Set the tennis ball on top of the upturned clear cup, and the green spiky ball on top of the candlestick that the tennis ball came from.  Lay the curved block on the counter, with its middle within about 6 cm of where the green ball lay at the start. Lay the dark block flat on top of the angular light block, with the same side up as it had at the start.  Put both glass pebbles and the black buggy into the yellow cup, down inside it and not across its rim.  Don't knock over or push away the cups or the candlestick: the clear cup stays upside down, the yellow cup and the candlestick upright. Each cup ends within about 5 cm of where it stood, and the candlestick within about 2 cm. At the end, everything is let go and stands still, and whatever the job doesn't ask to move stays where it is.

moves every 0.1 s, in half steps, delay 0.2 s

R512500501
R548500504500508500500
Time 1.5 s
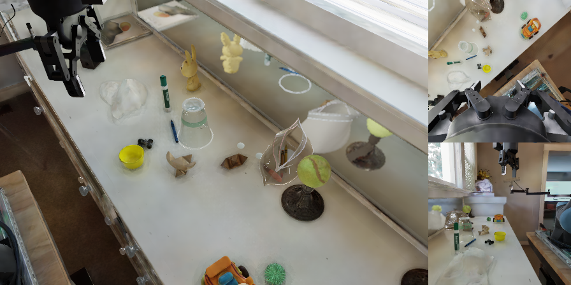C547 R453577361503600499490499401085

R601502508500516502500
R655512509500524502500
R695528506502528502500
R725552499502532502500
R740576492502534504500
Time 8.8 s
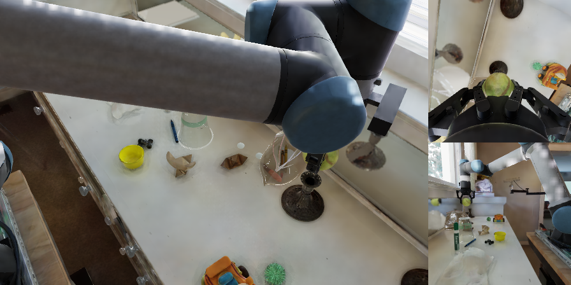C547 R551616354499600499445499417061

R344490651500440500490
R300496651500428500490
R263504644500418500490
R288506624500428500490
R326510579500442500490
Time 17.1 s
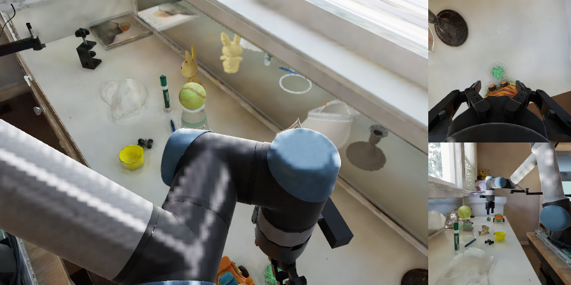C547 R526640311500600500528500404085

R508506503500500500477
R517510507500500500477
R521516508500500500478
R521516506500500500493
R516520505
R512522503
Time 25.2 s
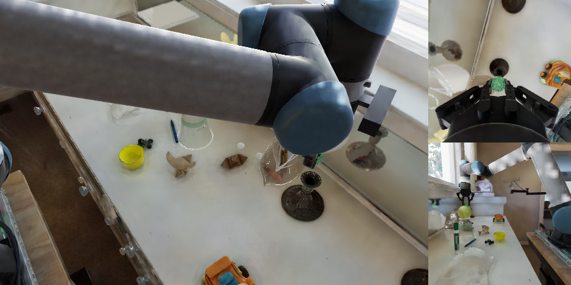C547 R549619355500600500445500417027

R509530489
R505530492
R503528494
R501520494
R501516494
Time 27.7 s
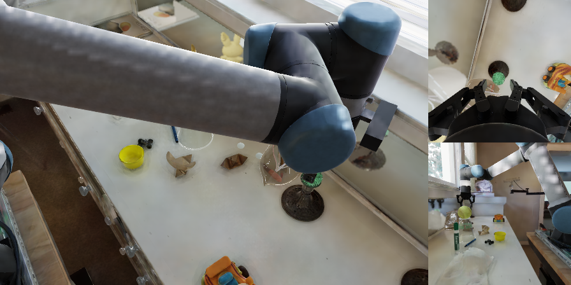C547 R551624354499600500444499417058

R502488498
R502488498
R502490498
R502492500
R500496500
hold
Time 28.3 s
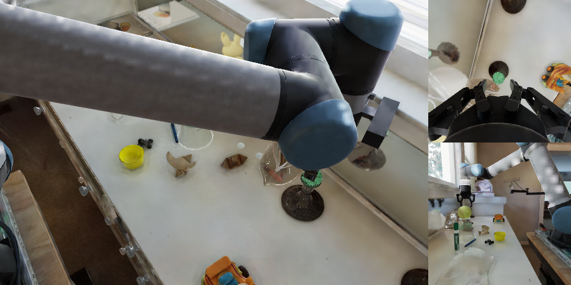C547 R551622353499600500444500417058

hold
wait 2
R487496509
R445488533500496500500
R387480564500494500500
R329478589500490500500
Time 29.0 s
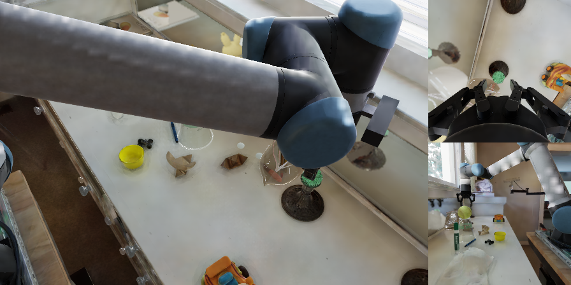C547 R550621354500600500444500417058

R291482594500490500500
R266494586500488500500
R265506568500490500500
R283518550500490500500
R326522531500492500500
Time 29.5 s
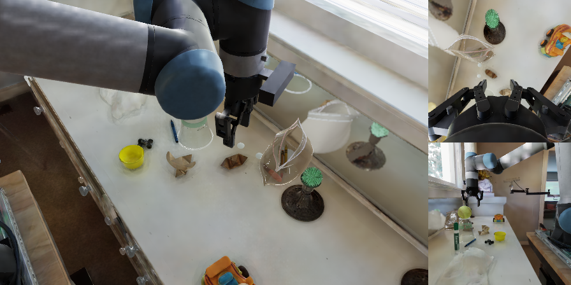C547 R508618372499600500451500413058

R387520517500494500500
R448510506
R486504503
R496504502
R498504502
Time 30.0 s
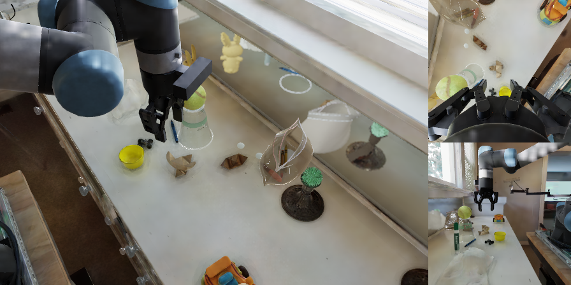C547 R479621377500600500455500411058

R498504502
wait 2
R500512500500500500490
R502522498500500500490
R504530498500500500490
R506528498
R506528496
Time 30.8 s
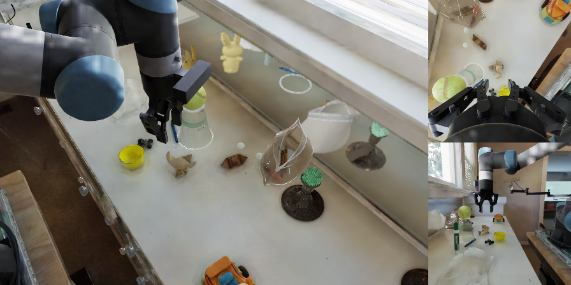C547 R479623377500600500455500411049

R506528496
R506530496
R506530496
R507530493
R507530493
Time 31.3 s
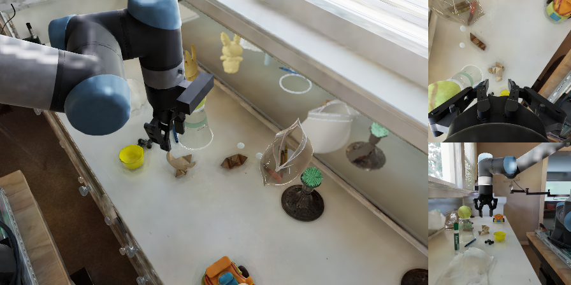C547 R479629377500600500455500411048

R508530495
R506530496
R506530496
R505530494
R506530496
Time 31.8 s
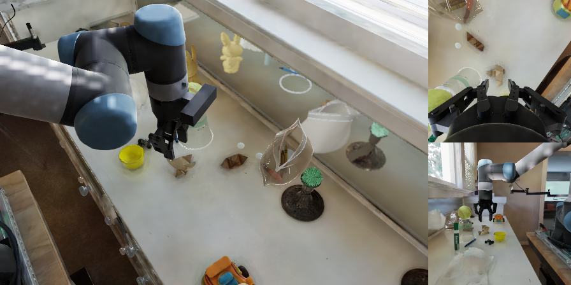C547 R481636376500600500455500411048

R506528496
R504518496
R502518496
R502520496
R502520498
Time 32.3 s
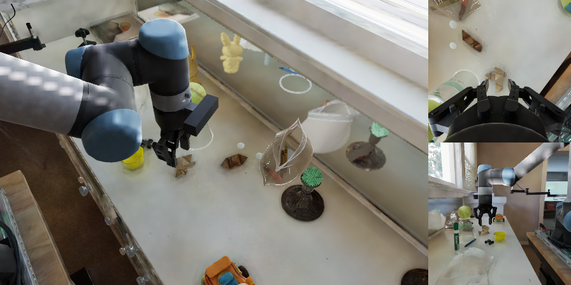C547 R482641376500600500455500411048

R502518498
R502518498
R500514498
R500510498
R500508498
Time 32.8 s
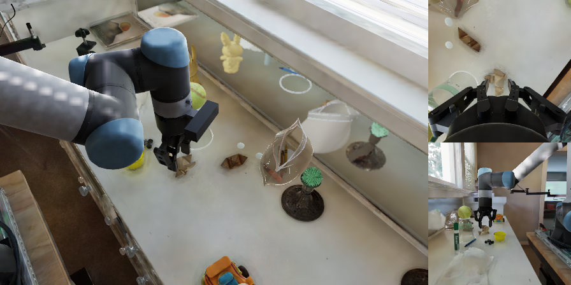C547 R482645376500600500455500411048

R502508498
R502506498
R500504498
hold
R500502498500502500460
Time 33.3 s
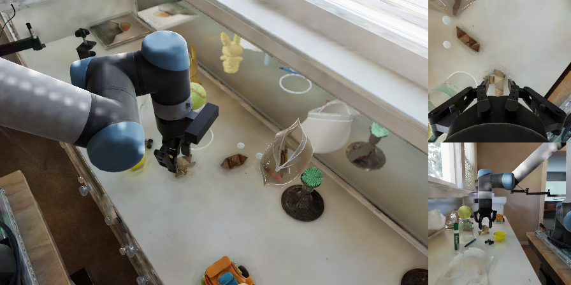C547 R482646376500600500455500411048

R502502498500502500460
R502502498500502500460
R500502498500500500468
R500500498500500500479
R500500500500500500479
